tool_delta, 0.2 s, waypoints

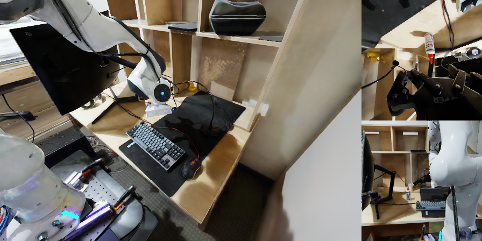R -184 458 752, -33 54 78, -94 -10 -33, 88. Camera 626, -1 65 76, 100 1 0

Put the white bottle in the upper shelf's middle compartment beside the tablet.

R496487514495489491500
